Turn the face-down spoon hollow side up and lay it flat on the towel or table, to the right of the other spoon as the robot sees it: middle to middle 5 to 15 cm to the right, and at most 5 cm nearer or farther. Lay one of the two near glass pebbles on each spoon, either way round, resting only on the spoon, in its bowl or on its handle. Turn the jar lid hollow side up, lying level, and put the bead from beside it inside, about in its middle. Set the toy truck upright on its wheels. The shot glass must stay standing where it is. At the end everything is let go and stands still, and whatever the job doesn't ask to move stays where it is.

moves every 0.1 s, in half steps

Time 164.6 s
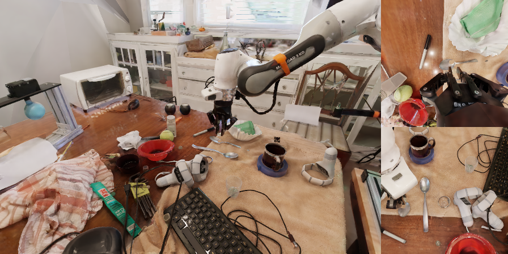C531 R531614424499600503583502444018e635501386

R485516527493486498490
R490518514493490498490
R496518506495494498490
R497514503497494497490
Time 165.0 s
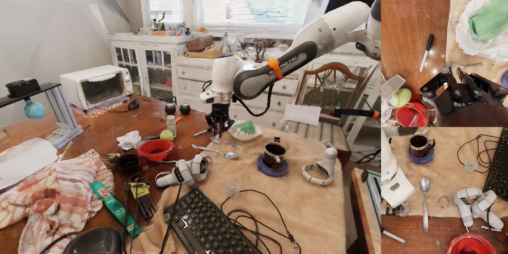C531 R529619427499600501584501446018e632506388

R497504503497494499490
R496500506499494498490
R497500508
R497502510
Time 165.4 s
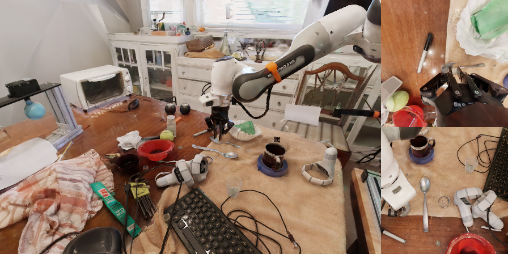C531 R529622426500600500585500447018e631507389

R497504508
R495500508
R495494508
R493488509499496503514
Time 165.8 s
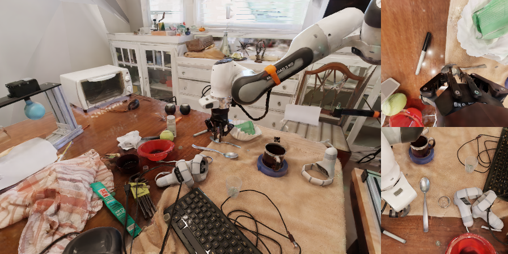C531 R530624426501600500585499447018e631508389

R493486509499496503508
R495484508501496502508
R494484507
R495486504
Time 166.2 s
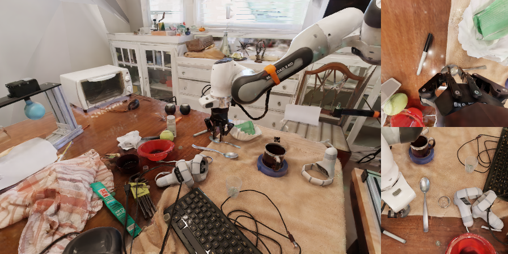C531 R529624427501600500585500447026e631509389

R496488501
R497490499
R499492496
R500494496
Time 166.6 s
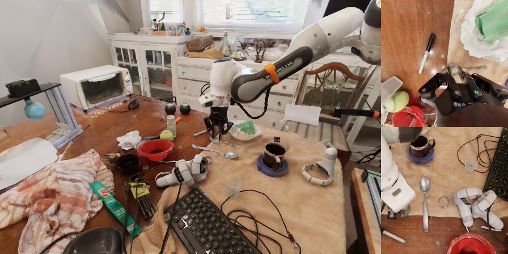C531 R528623428500600501586501449026e631509389

R503496497
R506498498
R506498498
R506498498
R506498498
R506498498
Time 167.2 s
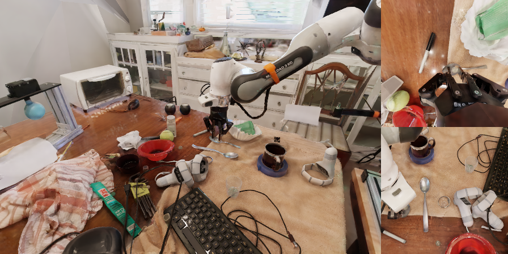C531 R528623428500600500586501448026e631508389

R506498500
R506498500
R506500498
R506500498
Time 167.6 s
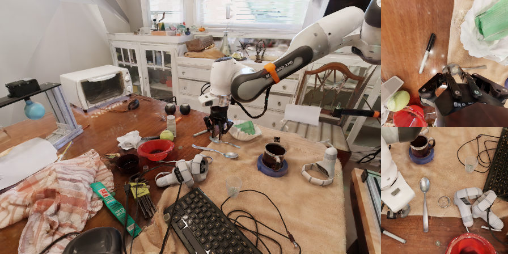C531 R528622428500600500586500448026e631508389

R505500496
R503500497
R503500497
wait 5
R504476494
R506452487
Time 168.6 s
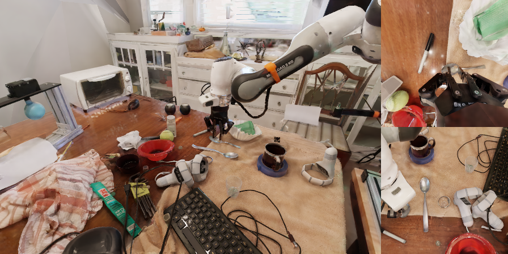C531 R529621427500600500586500448026e632507388

R520422458500500500516
R534400433500500500516
R550394408502500499527
R563394397503500497519
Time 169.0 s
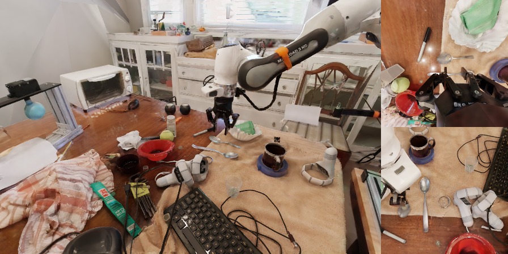C531 R531608418499600498587500450048e638497384

R571400389505502496525
R573404389505504496516e560376404
R573406389506506498526e557378392
R570406392508506499522
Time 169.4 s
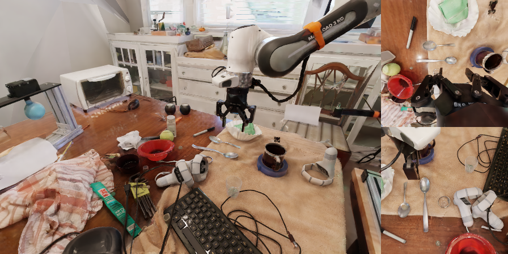C531 R541593400501600495587497451073e647482374

R565408396509506501516
R562412399510506503508
R547436426510508503500
R530458454510508503500
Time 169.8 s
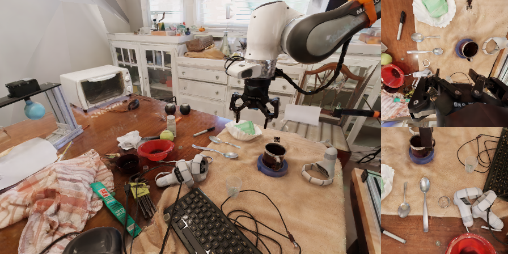C531 R551582384503600497587497451084e656471360

R511474479506508504500
R496474491505506507500
R488472496504506509500
R486468497504506509500
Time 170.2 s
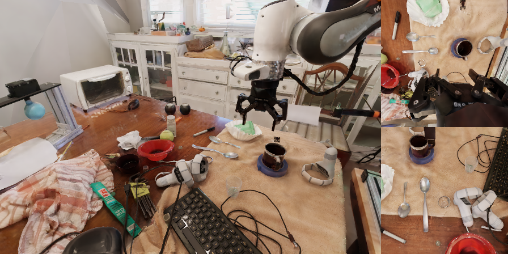C531 R554581380504600499587496451084e659469356

R485468495504506509500
R483466496504506509500
R481468501502506510500
R481470505502506510500
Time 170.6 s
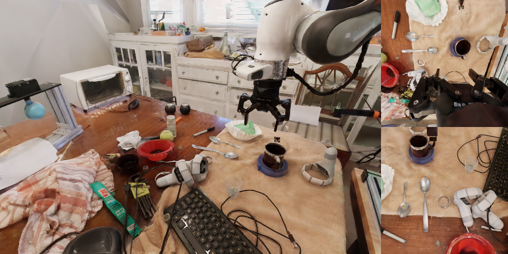C531 R555581378504600500587496451084e660468355

R479472508501506508500
R478472509501506508500
R478472509502506510500
R478472509502506510500
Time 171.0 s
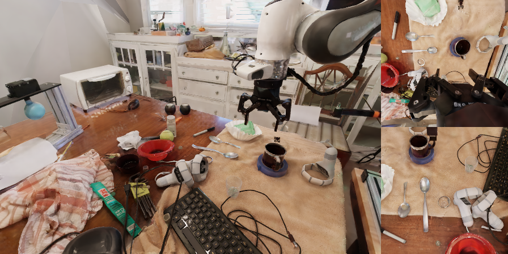C531 R555580378503600500587497450084e661468355

R478474510501504508500
R483480511501502508500
R489488511
R494494507
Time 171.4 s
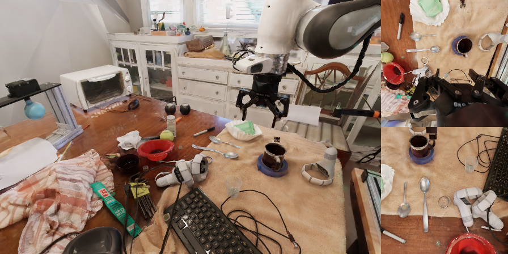C531 R552577379500600499586500449084e662469356

R498500505
hold
hold
hold
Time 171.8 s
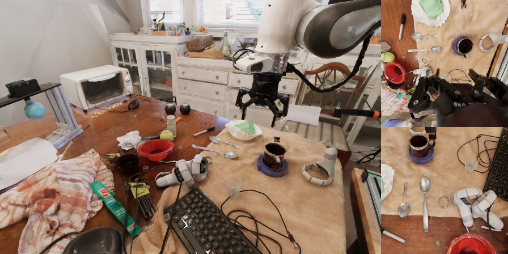C531 R552577379499600500586501449084e663469357

hold
hold
hold
hold
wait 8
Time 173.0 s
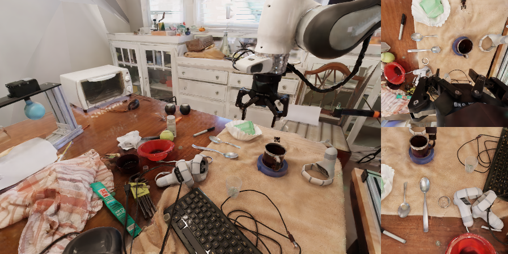C531 R552577379500600500586500449084e662469356

hold
hold
hold
hold
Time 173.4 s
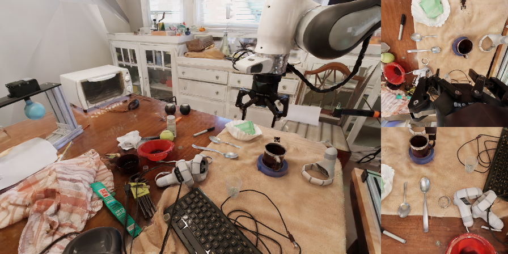C531 R552577380500600500586500449084e662469356

done
